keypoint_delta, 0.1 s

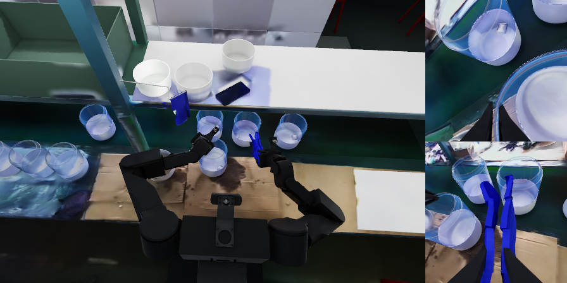R 235 970 551, -35 56 75, 94 21 28, 15. L -31 1055 660, 1 76 65, 74 43 -52, 6. Camera 1254, 1 85 53, 100 -2 0

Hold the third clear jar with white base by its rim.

R500500500514503504486497496 L524488491506493508517498503
